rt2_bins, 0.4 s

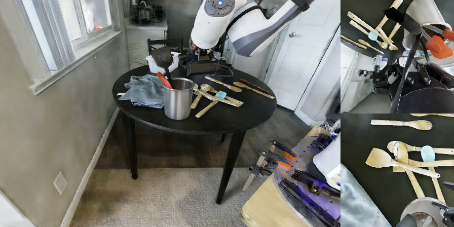R 575 140 232, 61 -41 -67, 50 86 -7, 51. Camera 68 655 456, 65 -52 -55, -61 -79 2

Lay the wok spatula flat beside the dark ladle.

0 120 104 128 154 176 143 110
